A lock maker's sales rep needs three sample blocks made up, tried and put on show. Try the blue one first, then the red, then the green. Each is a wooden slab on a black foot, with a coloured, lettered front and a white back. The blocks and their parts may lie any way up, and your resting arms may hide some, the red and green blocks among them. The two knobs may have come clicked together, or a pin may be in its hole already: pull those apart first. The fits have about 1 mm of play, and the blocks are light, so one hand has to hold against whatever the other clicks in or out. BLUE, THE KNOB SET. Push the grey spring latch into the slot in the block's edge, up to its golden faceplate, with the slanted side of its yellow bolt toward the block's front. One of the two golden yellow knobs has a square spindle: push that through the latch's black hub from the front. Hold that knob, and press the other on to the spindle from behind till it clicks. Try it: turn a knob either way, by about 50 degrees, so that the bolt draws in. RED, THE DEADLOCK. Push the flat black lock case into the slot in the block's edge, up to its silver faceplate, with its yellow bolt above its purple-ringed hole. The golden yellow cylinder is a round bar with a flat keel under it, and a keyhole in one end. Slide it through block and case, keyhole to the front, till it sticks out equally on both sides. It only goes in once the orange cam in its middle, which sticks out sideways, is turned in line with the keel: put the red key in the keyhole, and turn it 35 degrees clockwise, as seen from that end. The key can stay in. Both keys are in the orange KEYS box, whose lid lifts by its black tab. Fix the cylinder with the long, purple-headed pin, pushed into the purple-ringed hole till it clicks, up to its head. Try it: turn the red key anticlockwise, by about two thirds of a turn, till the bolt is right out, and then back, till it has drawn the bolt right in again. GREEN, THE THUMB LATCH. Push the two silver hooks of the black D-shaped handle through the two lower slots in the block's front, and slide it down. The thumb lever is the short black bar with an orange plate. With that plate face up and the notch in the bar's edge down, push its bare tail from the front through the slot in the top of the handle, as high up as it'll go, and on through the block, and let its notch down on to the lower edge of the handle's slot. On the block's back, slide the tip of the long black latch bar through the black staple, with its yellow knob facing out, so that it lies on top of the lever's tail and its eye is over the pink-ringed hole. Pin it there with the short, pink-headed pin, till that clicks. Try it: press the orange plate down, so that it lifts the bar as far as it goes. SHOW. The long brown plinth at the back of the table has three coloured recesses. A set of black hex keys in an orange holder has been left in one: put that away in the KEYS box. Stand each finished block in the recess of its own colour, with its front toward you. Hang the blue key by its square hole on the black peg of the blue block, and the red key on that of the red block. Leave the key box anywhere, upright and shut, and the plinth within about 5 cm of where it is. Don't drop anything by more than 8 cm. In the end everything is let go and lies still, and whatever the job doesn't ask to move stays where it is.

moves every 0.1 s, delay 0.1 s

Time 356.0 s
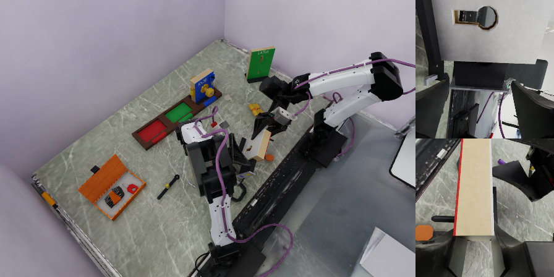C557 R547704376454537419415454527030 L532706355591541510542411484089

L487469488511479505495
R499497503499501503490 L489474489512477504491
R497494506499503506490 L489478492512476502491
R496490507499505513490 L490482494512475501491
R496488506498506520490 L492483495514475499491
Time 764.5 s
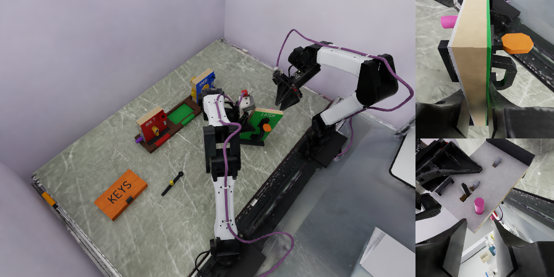C557 R565690408425549456556583497038 L548701394596528507508496400020

R498501497500500500495
R496502495500499500495
R493505492501499499493
R492507490
R492508490
R493507492
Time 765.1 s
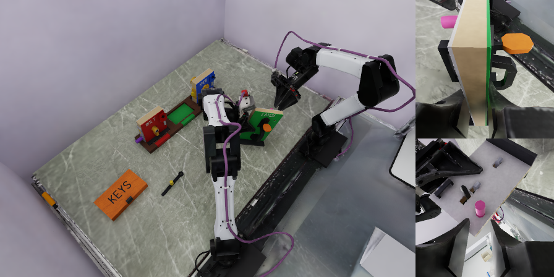C557 R564690406426550455557582497030 L548701394596528507508496400020

R493507494
R493507494503501500500
R494507494503500500500
R494506495503500500500
R495505496
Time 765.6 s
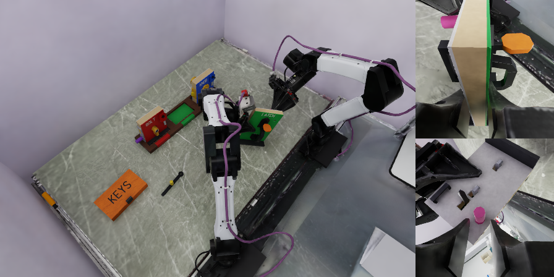C557 R561692404426551456558582497030 L548701393596528506508495400020

R497505497
R498504497
R499504498
R500504497
R500504497503499501500
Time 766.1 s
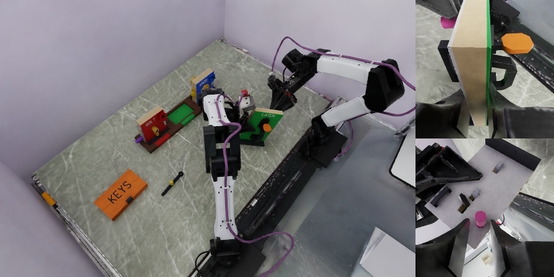C557 R560692404426551457558581496030 L548701393596528506508495400020

R501504497
R500502498
hold
hold
hold
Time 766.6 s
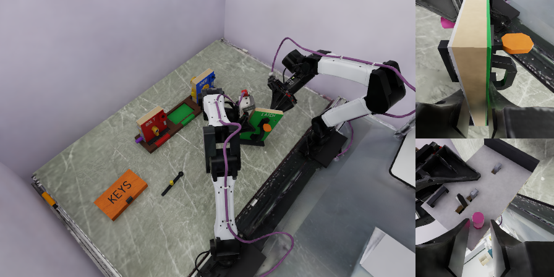C557 R560693403426552457558582499030 L548701394596528506508496400020

hold
hold
hold
R501500499500500500470
R501500499500500500470
R500500499499500500482
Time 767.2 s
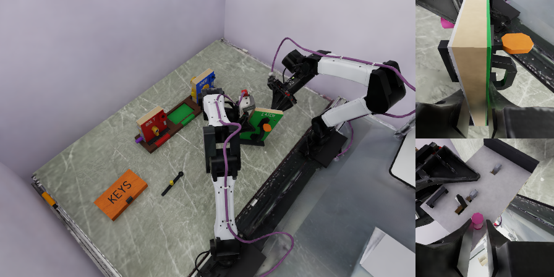C557 R560693403426552457558582499016 L548701394596528506508496400020

R500501500499500500487
R501501500499500500487
R501501500499500500487
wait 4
R500500501 L501501499499501500490
R500500502500501500490 L502501498
R500500504 L504501496498501500490
R499500507502501500490 L505501494
R499500510503502501490 L505501493497501500490
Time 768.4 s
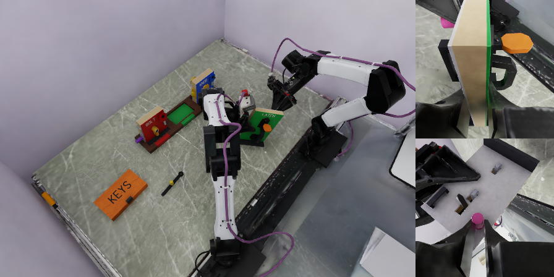C557 R560693403426551457558582499014 L548701393596529506508495400020

R498500512504502501490 L505501492497501500490
R497500514505502501490 L505501491497501499490
R497500516506502501490 L505501491496501499490
R496500516507502501490 L504501490496501499490
R496499517508502502490 L504501490495501499490
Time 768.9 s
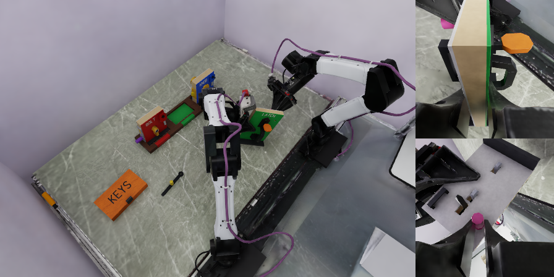C557 R560694403426550456558582496014 L548701394596529506507496400020

R496499517508502501490 L504501490495501499490
R496499517508503501490 L504501490495501499490
R496499517509503501490 L504501490496501499490
R495499517509503501490 L503501491496501500490
R495499518509503501490 L503500492496501500490
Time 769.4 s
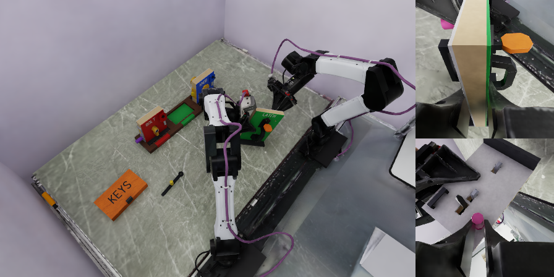C557 R561694403426550455558581496014 L549701394596528506507495400020

R495499519510503502490 L502500493497501501490
R495499519510503502490 L502500493497501501490
R494499518510503502490 L502500493497501501490
R495497511507501502490 L501499498
R498497499 L498499506505500501490
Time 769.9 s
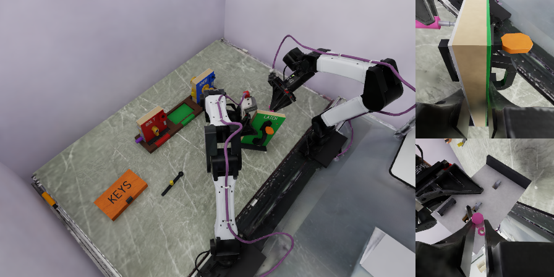C557 R560694409424553463557582501014 L550701390596528502506487401020

R501498494497499500490 L495499509506499501490
R501498492496499499490 L494499509506498501490
R501498493496499500490 L495499508506499501490
R501498493496499500490 L496499507504499501490
R501498494496499500490 L497497504
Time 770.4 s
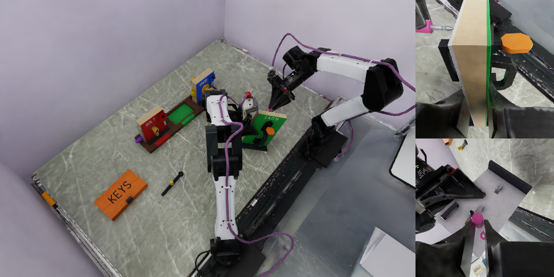C557 R559694410424554464556582503014 L551702390596528502505490401020

R501498494496499500490 L497497503
R501498495497499500490 L498497502
R500498497 L499496501
R500498498 L500496500
L501496500
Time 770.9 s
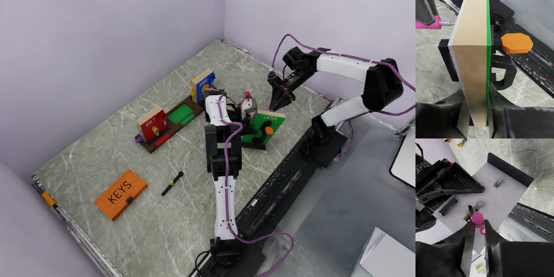C557 R560694408424553462557582502014 L550702391596529503506492401020

L501497500
L501498500
hold
hold
hold
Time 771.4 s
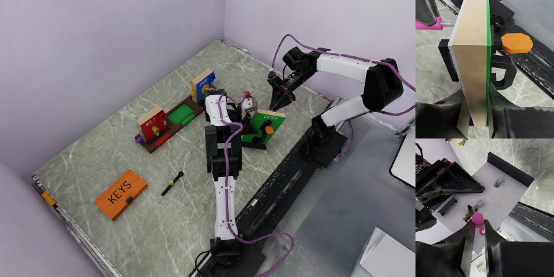C557 R560694408424553462557582501014 L550701391596529503506491401020

R500501505 L498494500502498501490
R499501508 L495488499504497502490
R499501511 L491476494505494504490
R499499512 L487468489505492505490
R500499512 L487472490503491505490
R501499509 L485472494503489507490
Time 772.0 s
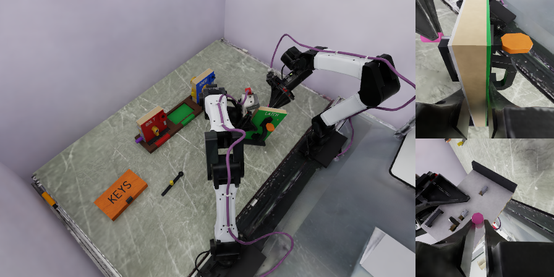C557 R559694410425553460558582500014 L548692389594532510511498401020

R501499505 L483475497502487508490
R501498504 L484484500501488507490
R501498504 L481482509502485508490
R501498504 L479481518504482509490
R500499503 L483491519503485507490
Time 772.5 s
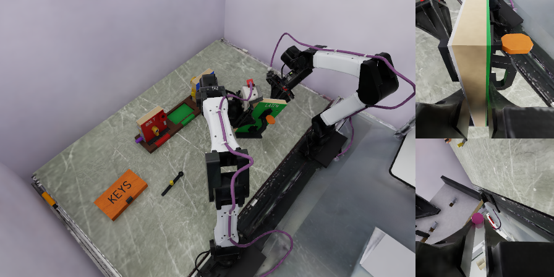C557 R559694411425553460557582501014 L542676386589538525525506403020

L482487522505483506490
L481483526507481505490
L482486526506483505490
L481478530509481504490
L481472533511480503490
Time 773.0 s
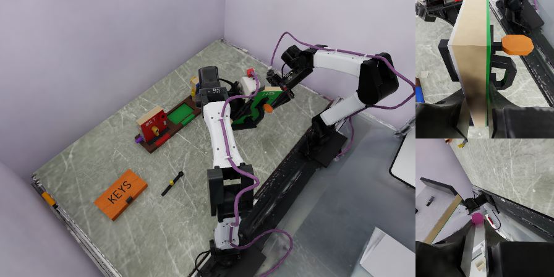C557 R559694411425553461557582502014 L538667390580542543542511410020

L482475533512482503490
L483478540514480504490
L483481547515478505490
L483492558515474506490
L484500565515471506490
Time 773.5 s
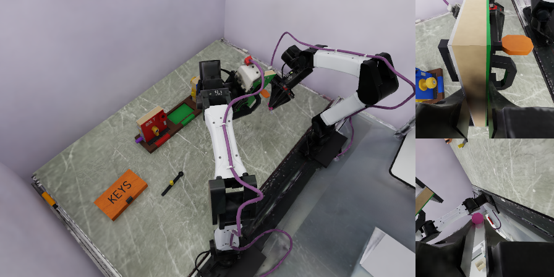C557 R559694411425553461557582502014 L533659397569540561559519421020

L486502567516470505490
L485501568518468504490
L482498567519467502490
L481497566520467500490
L479501561520466498490
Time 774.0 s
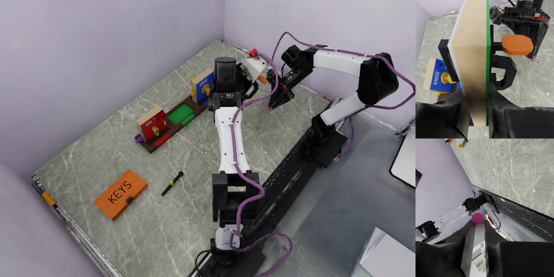C557 R559694411425553461557582502014 L532660410547536580577528442020

L477503555520466496490
L473509547520465495490
L470513541519465493490
L468515533520465492490
L468515528520465492490
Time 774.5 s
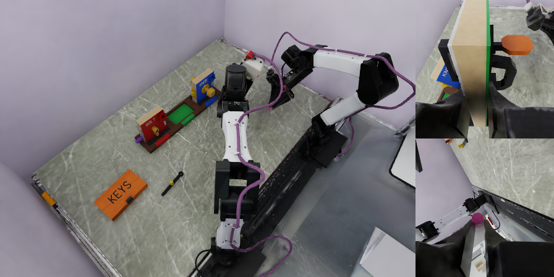C557 R559694411424553461557582502014 L527669421521530593592528471020

L468512521522465491490
L469508516523465490490
L469506509525465489490
L468505504525465489490
L468504497526465488490
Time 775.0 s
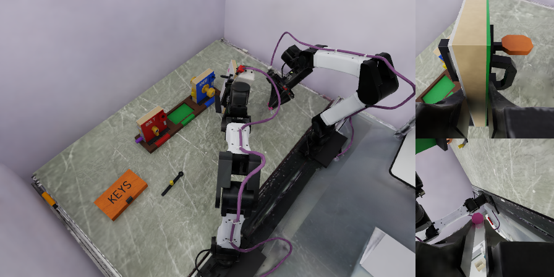C557 R559694411424553461557582502014 L520683422493523597598521502020

L468504492526466488490
L468503485527466487490
L468503480528466486490
L468503475528466486490
L468503471528467486490
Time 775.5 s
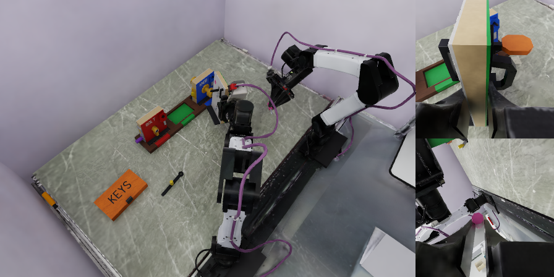C557 R559694411424553461557582502014 L513692415466513593594509533020

L469508469524468489490
L469514468521469492490
L472521474514472497490
L475525478509475500490
L478524482506479502490
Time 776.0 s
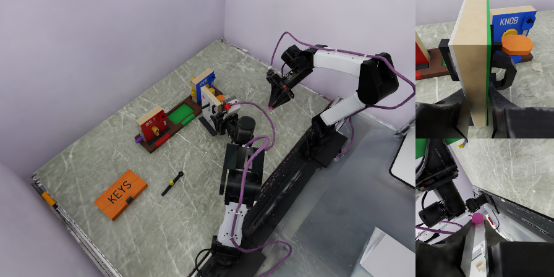C557 R559694411424553461557582502014 L506700407443505582582498557020

L483514484506483502490
L486512485506486502490
L488512486505488502490
L489514487505489502490
L490517487503490503490
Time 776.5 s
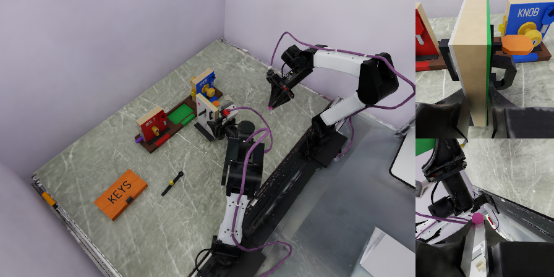C557 R559694411424553461557582502014 L503706405435504576576500565020

L491513487504490502490
L492511487504491502490
L492510488505491501490
L492509488505492501490
L492511488505492501490
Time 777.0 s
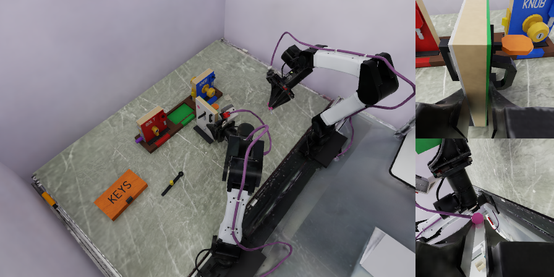C557 R559694411424553461557582502014 L502710405434504575575502566020

L492510488505492501490
L493509488505492501490
L492508487505492501490
L492506487505492501490
L493506487504492501490
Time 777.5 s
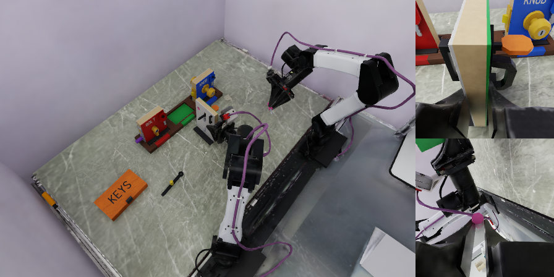C557 R559694411424553461557582502014 L502712405434504575575502566020

L492506487504492501490
L492506487504492501490
L492506487504492501490
L493505488504492501490
L493504490502493501490
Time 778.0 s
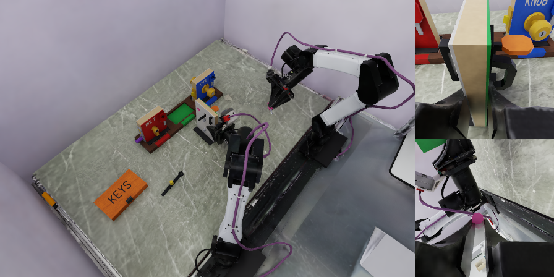C557 R559694411424553461557582502014 L502712404433502574574500567020

L493503491501494501490
L493502493500496500490
L495503496
L498503499
L500503500
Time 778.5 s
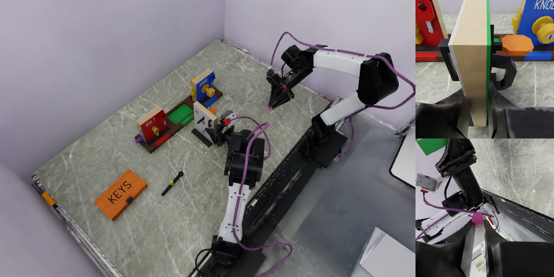C557 R559694411424553461557582502014 L501712402429499570570498571020

L501503501
L501503501
L501503501
L501503501
L501503501
L501503501
L500503501
L501502501
L501502501
L500503500498500500517
L500502500498500500517
L500502500498500500516
L500498501
L500494502503500499500
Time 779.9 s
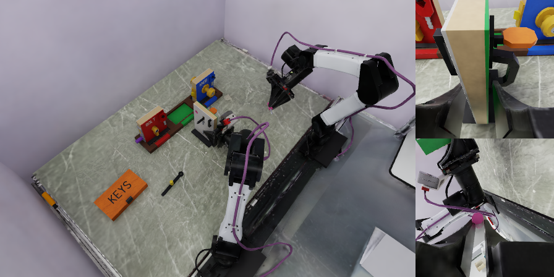C557 R559694411424553461557582502014 L501715401429502570570502571036

L500493502504500499500
L500493502504500499500
L500493502504500500500
L500493501503500500500
L500494501
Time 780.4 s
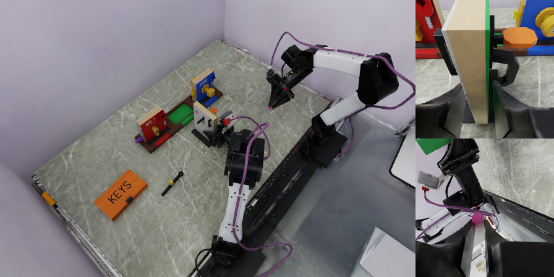C557 R559694411424553461557582502014 L501714401429502570570501571036

L500497501
L500498501
hold
hold
hold
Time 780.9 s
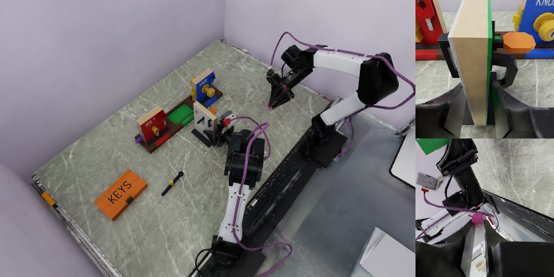C557 R559694411424553461557582502014 L501713401429500570570499571036

hold
R500500496501498499490 L502498498
R500501492502495499490 L505498496
R501503485506490497490 L514494486
R502505478509485496490 L522490476
R504506474512481494490 L524485466497499500500
R506507475515479494490 L522477463496499500500
R508507477517478494490 L504475463492496501500
